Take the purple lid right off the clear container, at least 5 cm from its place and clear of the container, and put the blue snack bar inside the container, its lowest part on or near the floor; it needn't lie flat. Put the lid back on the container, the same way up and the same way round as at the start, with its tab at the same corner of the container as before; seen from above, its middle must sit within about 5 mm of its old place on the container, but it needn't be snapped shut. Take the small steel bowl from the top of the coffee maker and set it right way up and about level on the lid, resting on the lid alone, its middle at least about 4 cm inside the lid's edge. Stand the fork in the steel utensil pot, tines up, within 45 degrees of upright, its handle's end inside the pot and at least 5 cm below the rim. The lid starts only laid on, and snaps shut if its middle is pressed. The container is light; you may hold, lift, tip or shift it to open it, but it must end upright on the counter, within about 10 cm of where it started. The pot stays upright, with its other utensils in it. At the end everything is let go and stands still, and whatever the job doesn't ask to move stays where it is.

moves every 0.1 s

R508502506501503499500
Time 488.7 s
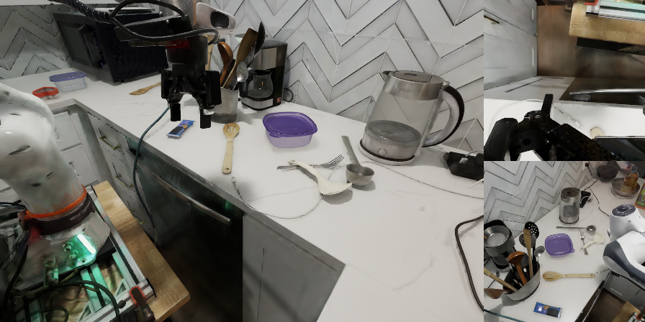C534 R475557360494596473423513563084e366479336

R517504513502505498500
R536507528504511496500
R552510541505516495500
R569513553507522495500
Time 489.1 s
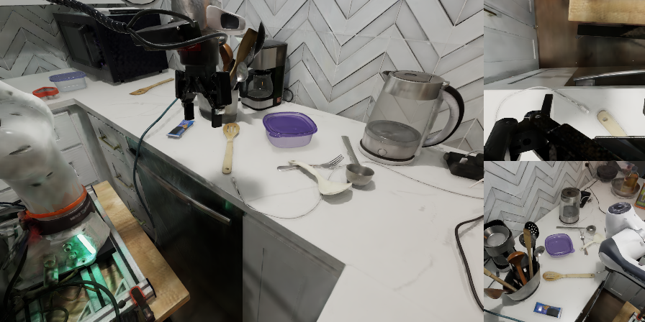C534 R481558365496597476428514568084e370477339

R580516561507525495500
R588518564507527496500
R591518566507528496500
R593518566507528497500
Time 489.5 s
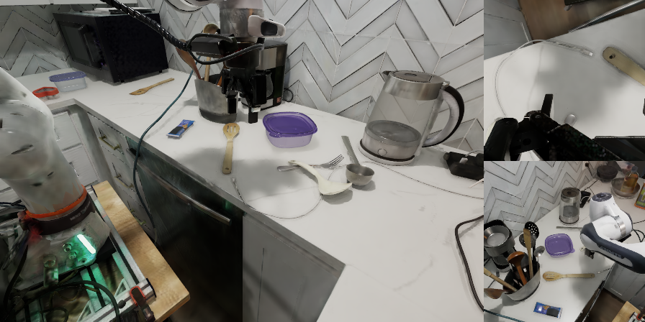C534 R505563384498599486451511586084e394473353

R593518566508528497500
R589517563508527497500
R585516560507526497500
R573513552506522498500
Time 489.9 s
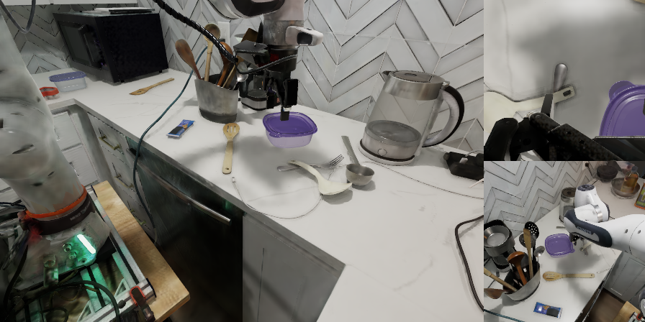C534 R528569400499600495475505597084e415476367

R564510545505519498500
R550507535504515499500
R538504526504511499500
R524501517503507500500
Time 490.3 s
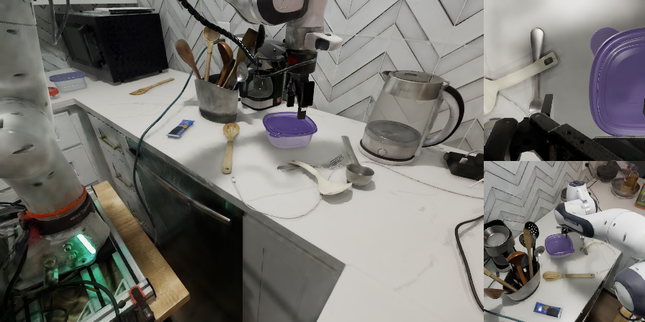C534 R541572410500600498488502599084e427482375

R514499509502505500500
R508497504501504501500
R504497502501503501500
R503497501501502501500
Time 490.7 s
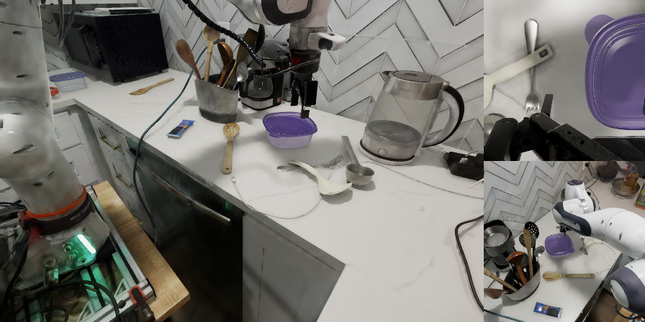C534 R544572411501600499489501599084e429483376

R502498501
hold
hold
hold
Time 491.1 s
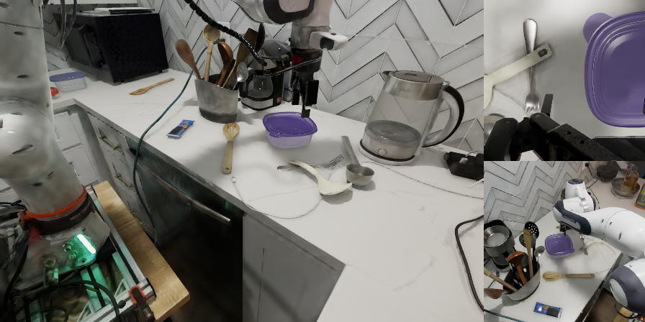C534 R544571412500600500491500600084e430484376

hold
hold
hold
hold
hold
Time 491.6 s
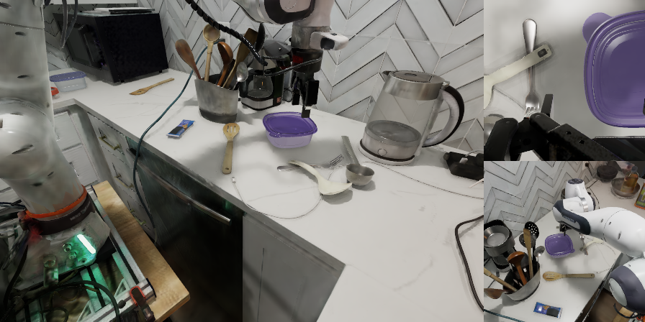C534 R544571412500600500491500600084e430484376

R500508500500498500460
R502517501500496500460
R503527501500495500460
R504531502500494500465
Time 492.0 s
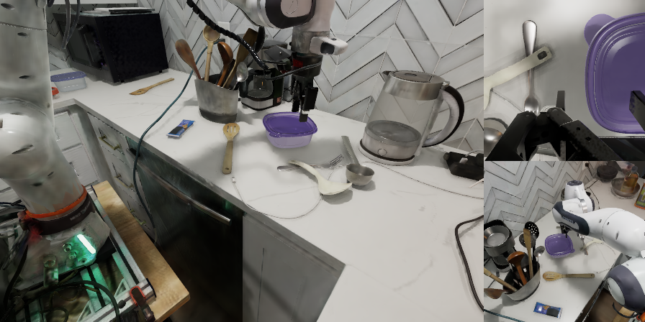C534 R544575412498600499490501599058e432485377

R505531502501494499474
R505525502501495498484
R504521502502496497493
R502517501502496497500
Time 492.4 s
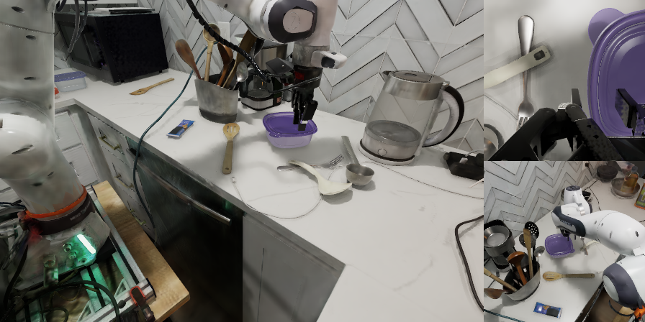C534 R545582412497600498487502599036e434487379

R501515501502497497500
R500513501502497497500
R500513501502497497500
R500513501502497498500
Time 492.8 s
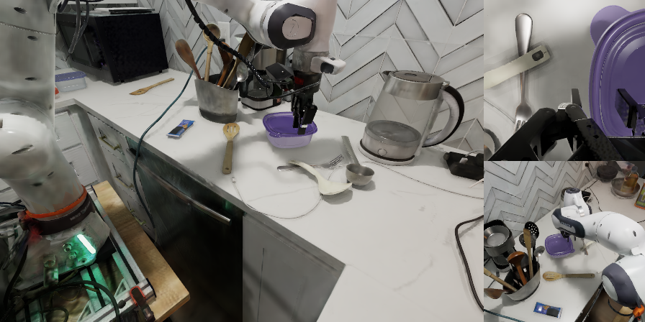C534 R546585412497600498487502599036e435488379

R500513501502497498500
R500511501502497497500
R501508501502497497500
R500506501502497497500
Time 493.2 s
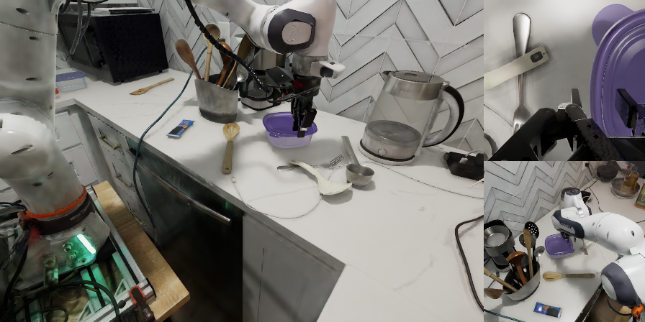C534 R546587412497600498487501599036e436488379

R500504501502497497500
R500503501502497497500
R499503501502497497500
R498503500502498498500
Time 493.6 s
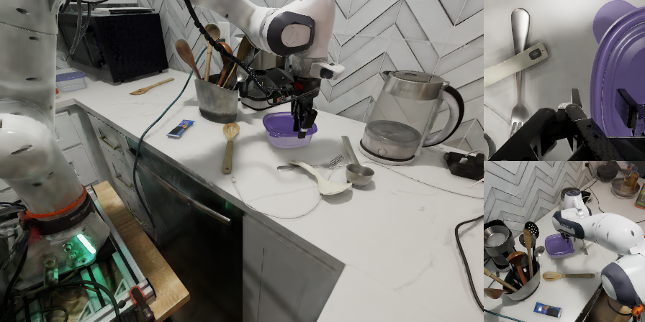C534 R546588412499600499485501599036e436488379

R497500500
R497498500
R497496500
R497496500
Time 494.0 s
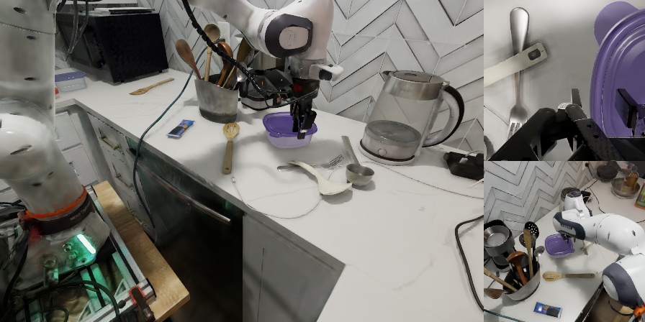C534 R546589412500600500484500599036e435488379

R498498500
hold
hold
hold
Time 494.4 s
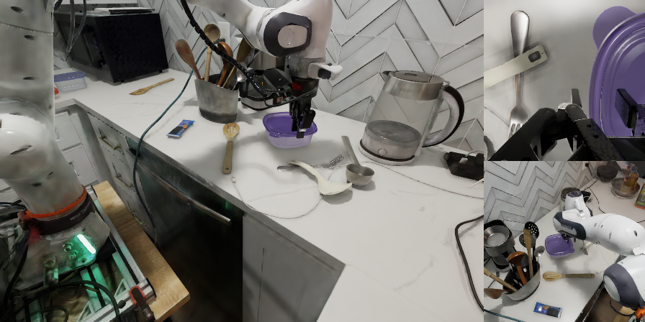C534 R545588412500600500484500599036e434487378

R502501500
R502501500
R502501500
R502501500
R502501500
R502501500
R502501500
R502501500
R502501500
R502501500
R502501500499500500464
R502501500499500500464
R502500501499500500467
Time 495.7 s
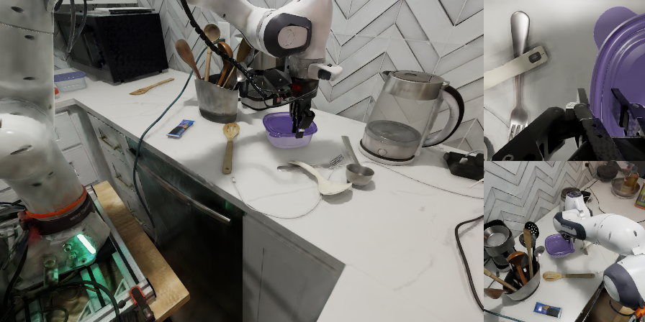C534 R545588412499600500485500599022e434487378

R502499501499500500476
R502499501499500500480
R501499500499500500481
R501499500499500500481
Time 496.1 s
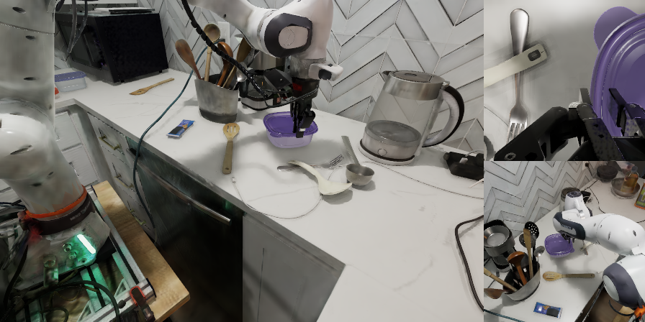C534 R546588412500600500484500599020e435487378

hold
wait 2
R498500499
R498490499
R498480498
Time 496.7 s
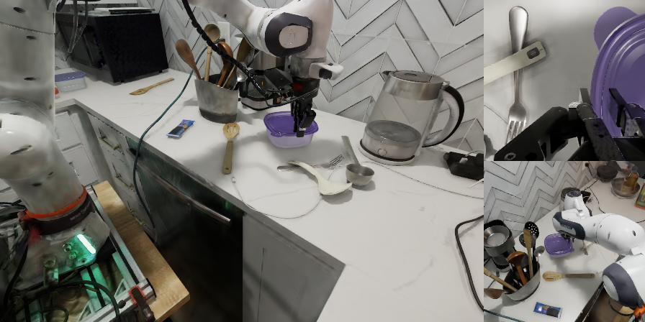C534 R546588413500600500484500599020e435487379

R500469494
R501462489
R506462473
R511465459
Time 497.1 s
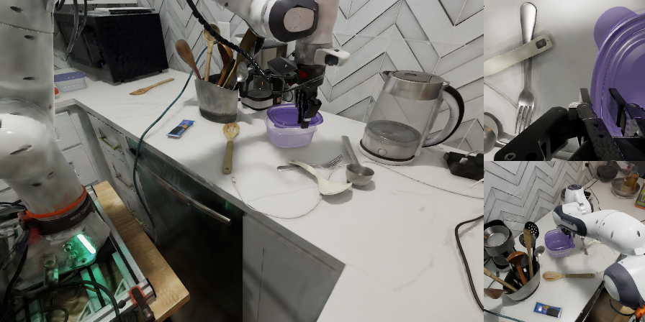C534 R548580412501600500485501599020e434487378

R518470438
R523473424
R523478413
R522482409
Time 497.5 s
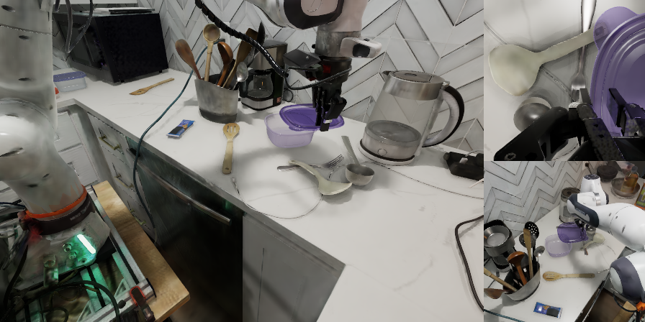C534 R556571387501600498486502599020e436487372

R521488409
R520492411502498502490
R520496413503498502490
R520498413503498502490
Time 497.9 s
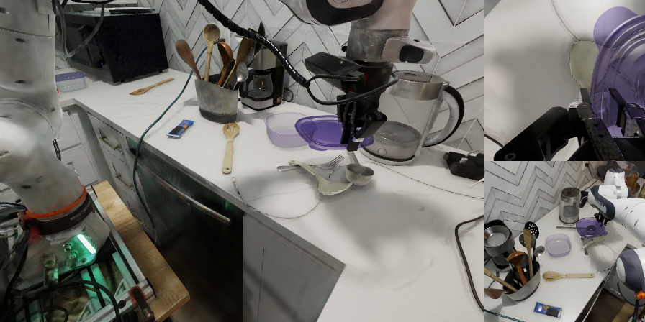C534 R561568358500600497486503599020e440488365

R522502413503498501490
R523504413503498501490
R525511414503498501490
R526516415503498501490
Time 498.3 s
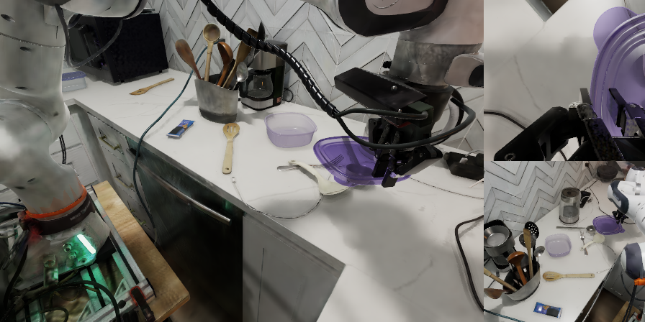C534 R566569330500600497486503599020e448494358

R528525421503498500490
R529533426503498500490
R526540441502498500490
R523545455502498500490
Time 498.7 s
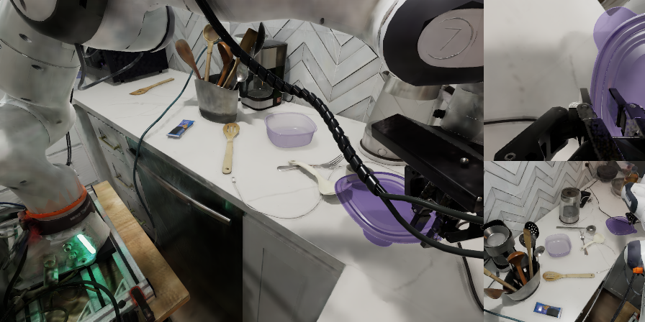C534 R570577309499600498487502599020e456503350

R518550475502498500490
R514551489503498499490
R512545497503498498490
R511538500503498497490
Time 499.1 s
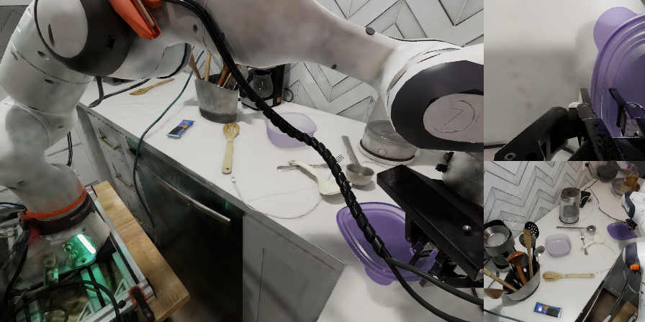C534 R573594302496600498486502599020e462513346

R509528500503498496490
R507520499503498496490
R505511499503499496490
R503505500503499496490
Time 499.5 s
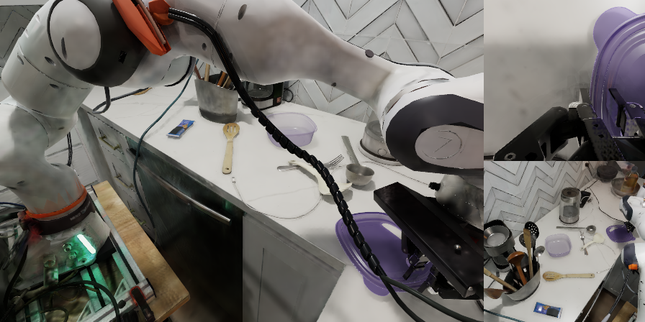C534 R574600302497600497485502599020e464516346

R503502500503499497490
R502502500503499497490
R502502501503499497514
R502502501503499497511
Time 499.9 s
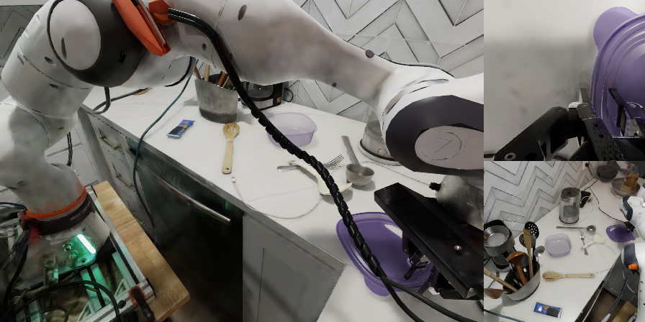C534 R575601302498600497485502599023e464516346

R501502500503499497511
R499501500503500498500
R498500501
R497498502
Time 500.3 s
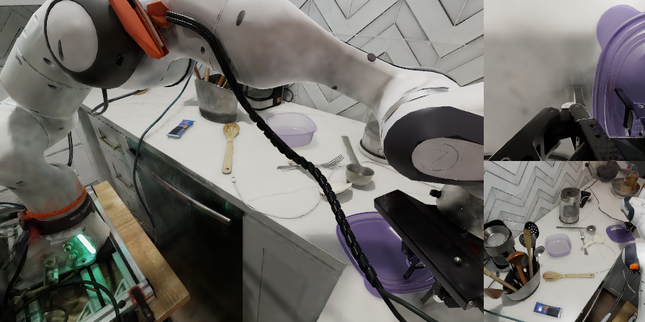C534 R575602302500600500485500599031e464516345

R498496503
R498497503
R498497502
R498499500
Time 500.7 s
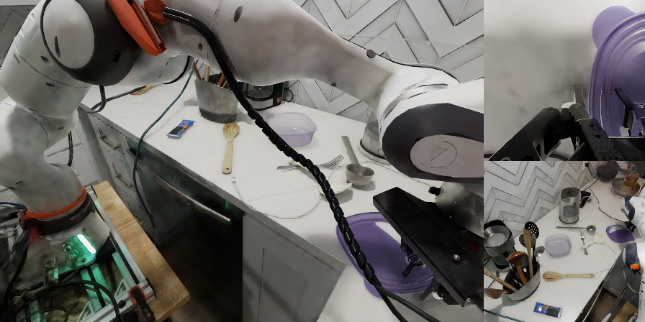C534 R575601302500600501485499599031e463515345

hold
hold
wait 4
R501490500
R501481499
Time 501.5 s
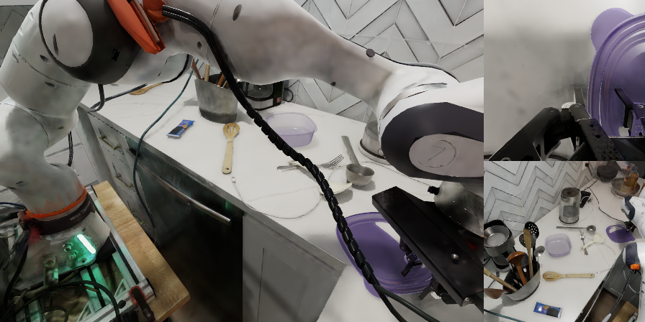C534 R575600303500600501485499599031e463514345

R500464500
R499451501
R497450510499500503510
R496454517499501504510
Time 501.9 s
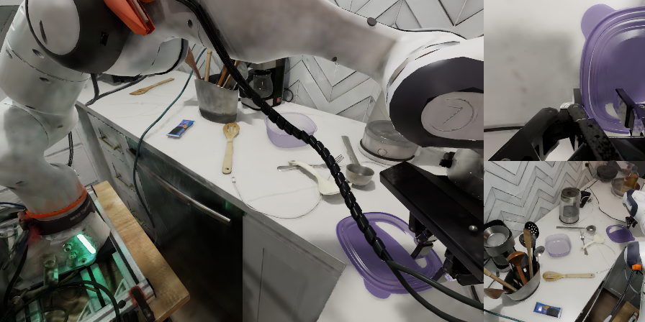C534 R576589305502600502484499599037e461511346

R495467533498502505507
R495478548497503506500
R494484566497503507500
R492486578497504507500
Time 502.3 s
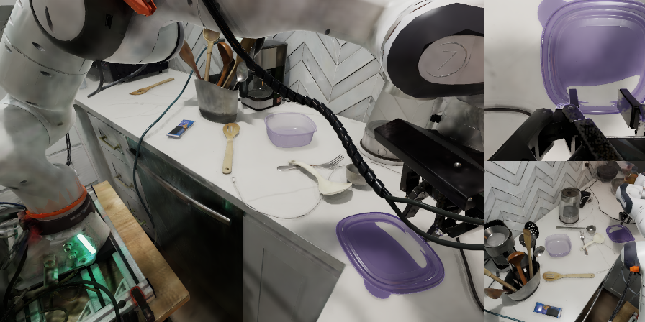C534 R577582317501600502484498599040e460508350

R490486584497504507500
R488485585497505507500
R487484585497505507500
R487484583497505507500
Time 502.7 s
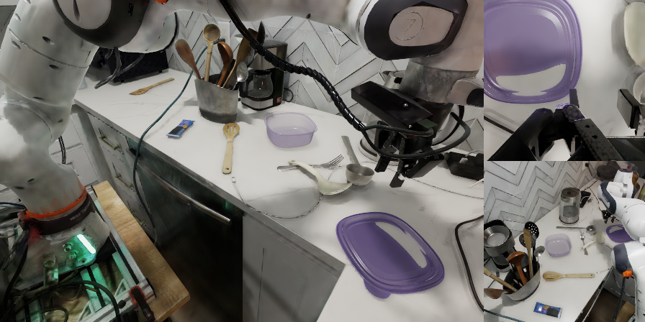C534 R576578349497600502486497599040e458506361

R488484582496505507500
R491483581496505507500
R494487574496505506500
R498492568496505505500
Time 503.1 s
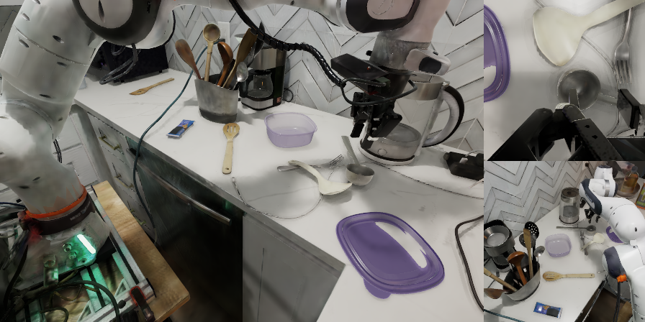C534 R573572377492600503488496599040e458506369

R501506552495505505500
R502518540495505505500
R503530522495505505500
R502538510495504504500
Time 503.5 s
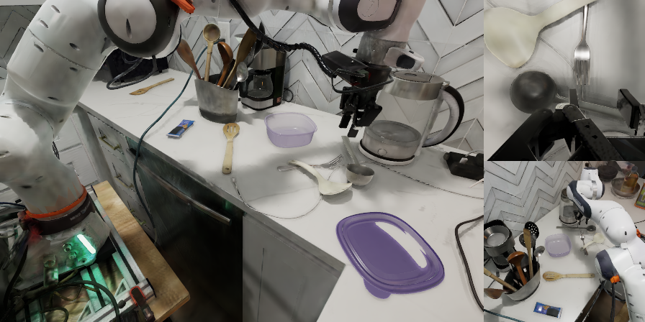C534 R572575391489599502490497599040e460511374

R501534500496504504500
R502528496496504502500
R504517496497503501500
R504510496497503500500
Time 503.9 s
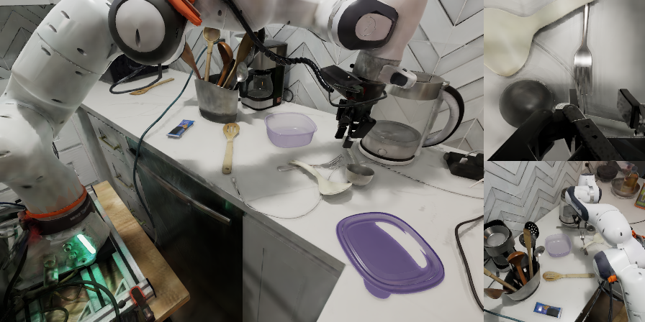C534 R571584392485599501491498600040e462514375

R503505497497503500500
R504503497497503500500
R504503497497502500500
R504503497497502500500
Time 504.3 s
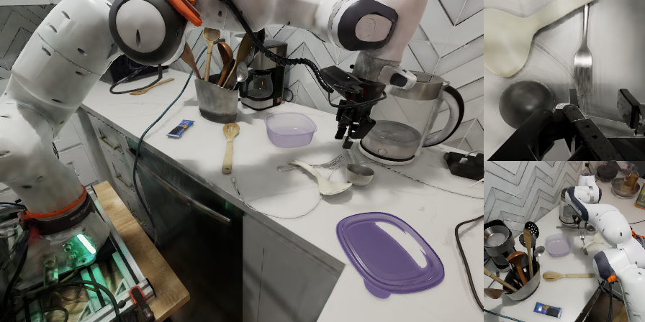C534 R571584392485599501492498600040e462515375

R504503497497502500500
R504503498
R503502498
R501500499
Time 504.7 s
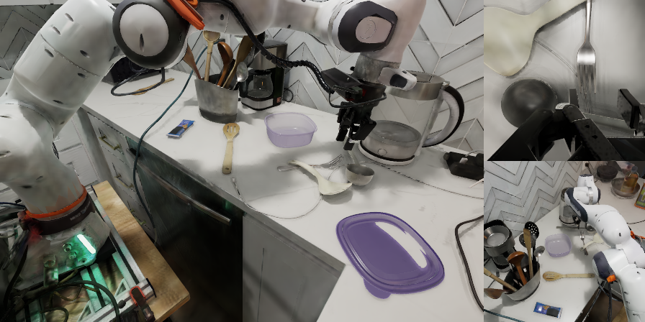C534 R573586391486599498494501600040e463516375

hold
R498498499
R497498499
R497499499
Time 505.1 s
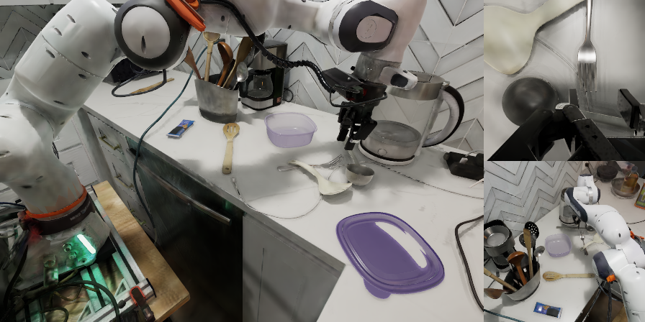C534 R573585391486599498494501600040e463517375

R498499499
hold
hold
hold
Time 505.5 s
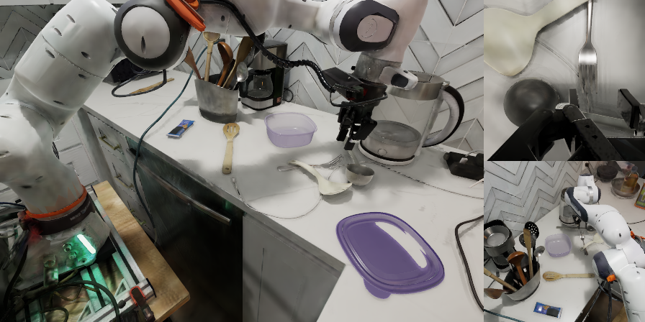C534 R572585391485599498494501600040e463517375

hold
R498508500
R498516499
R496524499
R497529498
R498528498
